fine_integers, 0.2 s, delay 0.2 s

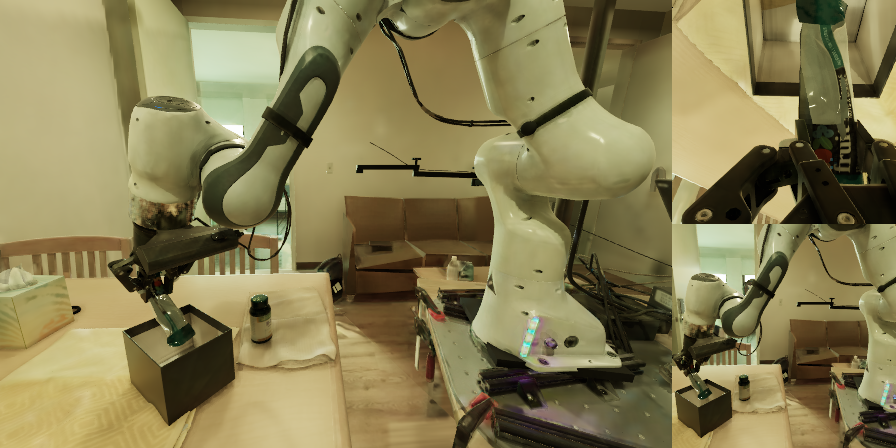R 675 110 179, 38 -20 -90, 42 91 -2, 35. Camera 271 508 415, 15 -96 -22, -99 -16 1
67453,10970,17939,5777,26448,-1584,3452

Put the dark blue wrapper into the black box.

66016,11644,13928,5751,25558,-1607,0
